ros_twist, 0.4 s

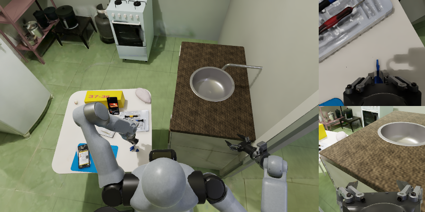R 294 -435 242, 74 34 -58, 41 -91 -1, 90. L 358 197 19, 0 0 -100, -50 -86 0, 17. Camera -110 8 1317, 52 -1 -85, -4 -100 -2

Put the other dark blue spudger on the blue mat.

right_twist: {linear: {x: 0.000, y: 0.000, z: 0.000}, angular: {x: 0.00, y: 0.00, z: 0.00}}
right_gripper: {position: 0.090}
left_twist: {linear: {x: 0.001, y: -0.001, z: -0.011}, angular: {x: 0.01, y: 0.00, z: 0.00}}
left_gripper: {position: 0.000}
